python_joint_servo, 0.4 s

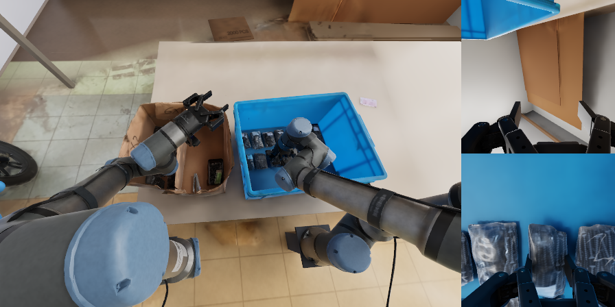R joints -55 -96 -131 -43 90 -149, 413 -219 35, 0 0 -100, -6 100 0, 41. L joints -84 -100 -132 52 35 -181, 510 58 375, 67 -74 0, 74 67 0, 75. Camera 117 64 831, 39 -7 -92, -7 -100 4
right.servo_j([-0.959, -1.671, -2.290, -0.754, 1.574, -2.594])
right.gripper.move(0.041)
left.servo_j([-1.458, -1.748, -2.298, 0.903, 0.613, -3.156])
left.gripper.move(0.075)

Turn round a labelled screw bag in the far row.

right.servo_j([-0.960, -1.707, -2.308, -0.701, 1.572, -2.595])
right.gripper.move(0.056)
left.gripper.move(0.074)
